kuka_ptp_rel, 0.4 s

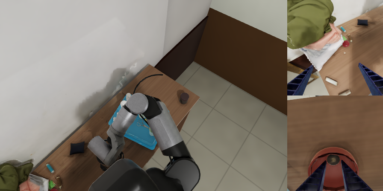R joints -108 -45 101 -118 89 -60 6, 275 -55 17, -7 -1 -100, 0 100 -1, 36. L joints 65 51 68 -131 125 53 137, 245 402 204, 73 -35 -59, -43 -90 0, 103. Camera 25 -61 1063, 37 -34 -87, -70 -71 -2

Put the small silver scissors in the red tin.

R: PTP_REL {A1 -1.32, A2 -1.26, A3 -1.30, A4 -0.96, A5 -1.97, A6 -1.20, A7 -0.80}
R: GRIP(30.3)
